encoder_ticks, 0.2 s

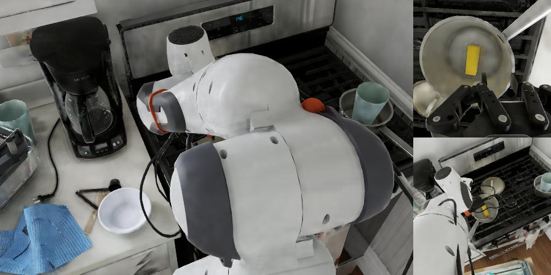R joints 1 -19 -1 -150 -10 135 -7, 426 -20 175, 7 -10 -99, -24 96 -11, 43. Camera -243 115 969, 64 -14 -76, -22 -98 -1
2057,1828,2037,341,1939,3583,1965,43

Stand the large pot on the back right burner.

2066,1804,2071,326,1918,3566,1987,43
